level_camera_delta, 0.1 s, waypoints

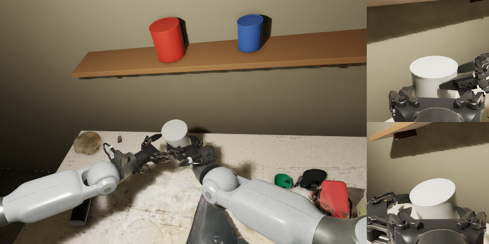R -156 676 545, -48 31 82, 88 23 42, 89. L -186 686 555, 65 31 69, 69 12 -71, 89. Camera 894, -15 72 68, 98 20 0

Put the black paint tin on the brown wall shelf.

R530441505498498502500 L552445495496507498500
